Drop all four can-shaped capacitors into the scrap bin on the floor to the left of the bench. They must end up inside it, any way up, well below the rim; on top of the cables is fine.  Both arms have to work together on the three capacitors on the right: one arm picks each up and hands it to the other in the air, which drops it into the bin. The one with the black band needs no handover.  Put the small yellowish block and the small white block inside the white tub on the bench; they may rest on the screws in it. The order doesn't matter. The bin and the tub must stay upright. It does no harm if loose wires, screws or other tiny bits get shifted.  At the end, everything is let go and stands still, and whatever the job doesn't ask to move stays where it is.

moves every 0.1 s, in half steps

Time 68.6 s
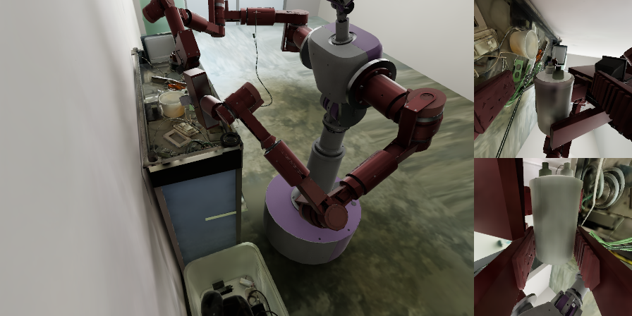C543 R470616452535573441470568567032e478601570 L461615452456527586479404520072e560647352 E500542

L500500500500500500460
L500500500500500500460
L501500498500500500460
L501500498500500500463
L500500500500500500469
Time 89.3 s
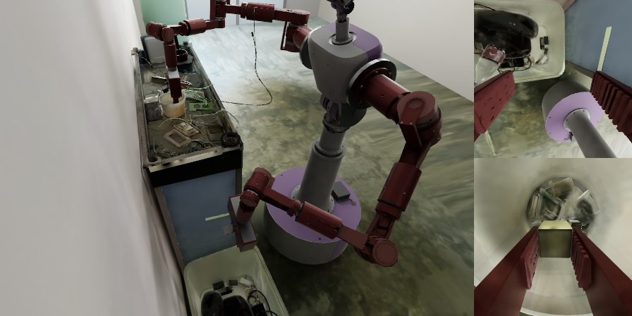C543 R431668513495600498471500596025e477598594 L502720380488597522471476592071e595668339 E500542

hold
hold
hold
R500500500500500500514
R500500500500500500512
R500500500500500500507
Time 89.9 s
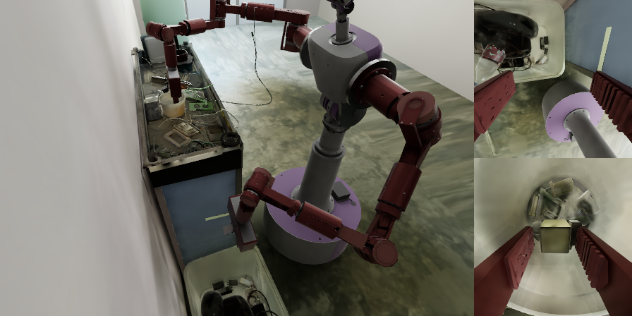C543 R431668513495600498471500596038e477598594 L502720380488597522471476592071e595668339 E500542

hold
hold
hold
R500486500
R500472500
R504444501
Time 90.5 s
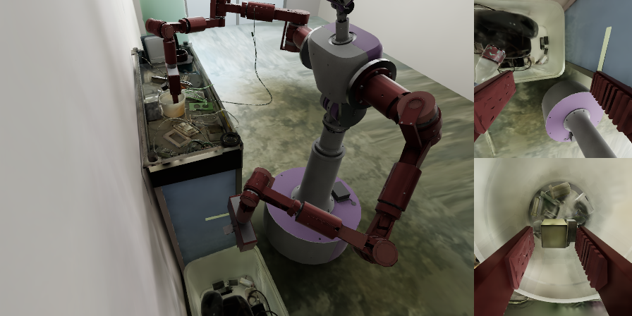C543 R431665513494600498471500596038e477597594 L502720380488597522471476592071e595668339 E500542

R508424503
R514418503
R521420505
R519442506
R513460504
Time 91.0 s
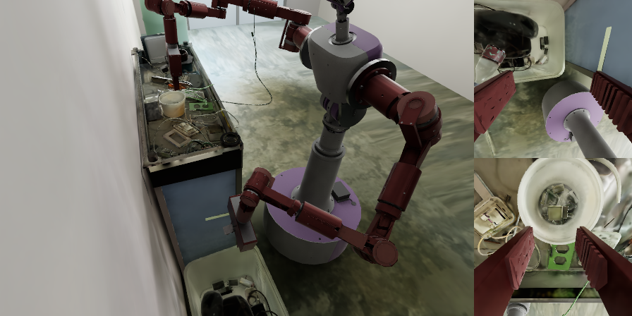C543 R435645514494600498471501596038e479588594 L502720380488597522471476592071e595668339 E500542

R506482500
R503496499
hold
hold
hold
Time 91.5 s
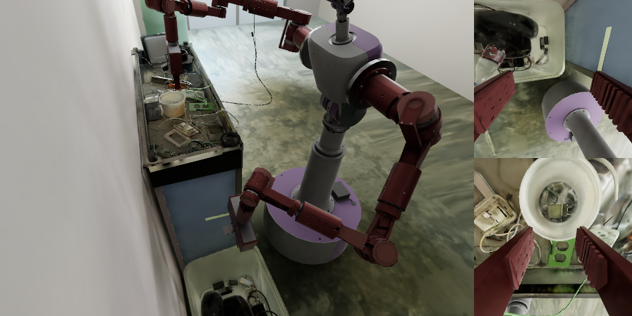C543 R435644514494600498471501596038e479587594 L502720380488597522471476592071e595668339 E500542

hold
hold
hold
hold
hold
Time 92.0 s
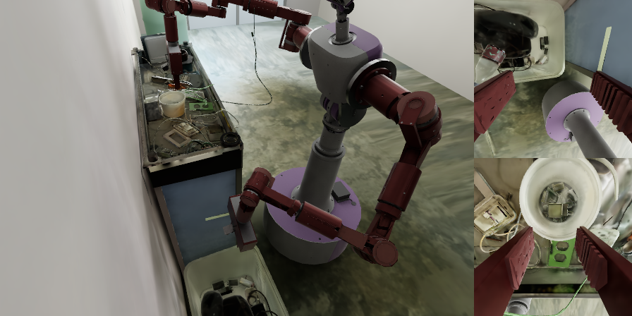C543 R435644514494600498471501596038e479587594 L502720380488597522471476592071e595668339 E500542

hold
hold
hold
hold
hold
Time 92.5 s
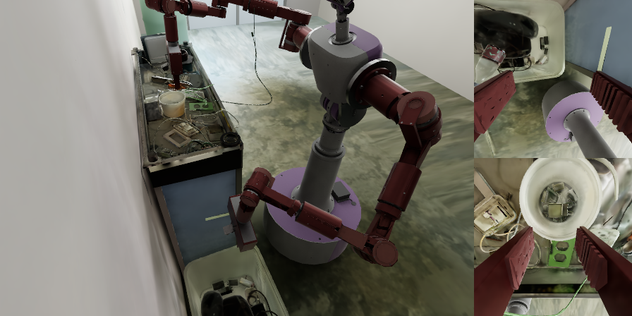C543 R435644514494600498471501596038e479587594 L502720380488597522471476592071e595668339 E500542

done
